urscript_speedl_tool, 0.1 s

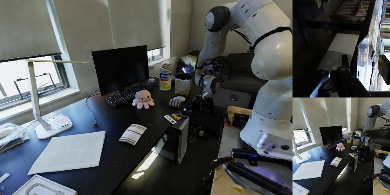R 216 493 734, -79 31 -53, -26 -95 -17, 44. Camera 502, -2 43 90, 100 5 0

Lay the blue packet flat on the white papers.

speedl(in_tool([-0.001, 0.001, -0.005, 0.00, 0.00, 0.00]), a=5)
rq_move(241)
